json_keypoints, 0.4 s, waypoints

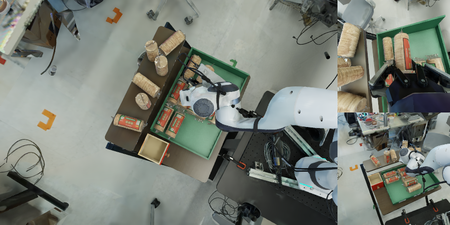R 670 -73 141, 17 -44 -88, -98 2 -20, 55. Camera 655 237 1225, 6 -11 -99, -85 -52 0
{"arm": {"points": [649.4, -19.8, 246.9, 706.2, -73.8, 148.7, 633.0, -71.9, 133.8]}}

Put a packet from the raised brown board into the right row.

{"arm": {"points": [656.0, -64.2, 171.8, 682.0, -128.2, 72.1, 646.9, -133.1, 72.3]}}
